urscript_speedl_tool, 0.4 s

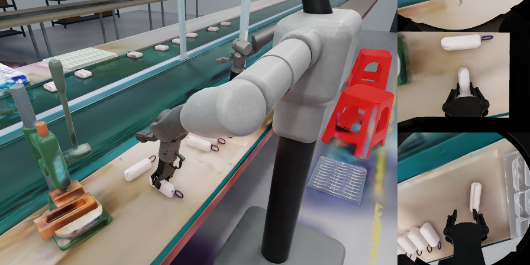R 153 578 1309, -14 97 17, 77 0 63, 51. L -131 614 686, -22 96 19, 67 1 74, 28. Camera 640, -1 52 85, 100 2 0

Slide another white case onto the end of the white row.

speedl(in_tool([0.046, 0.055, 0.008, -0.03, -0.02, 0.11]), a=5) # right
rq_move(73) # right
speedl(in_tool([0.032, 0.097, 0.009, 0.02, 0.01, -0.06]), a=5) # left
rq_move(177) # left
